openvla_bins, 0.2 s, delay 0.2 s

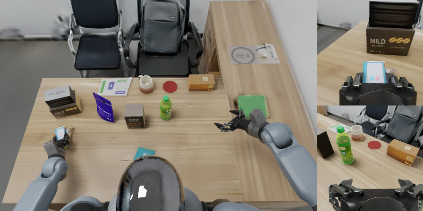R 304 56 1097, -45 -18 87, 79 -54 30, 103. L -531 158 1242, -28 -38 88, 93 -31 17, 49. Camera 1197, -1 -50 -87

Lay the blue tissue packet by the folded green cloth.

128 128 128 128 128 128 254 138 116 102 128 131 131 13
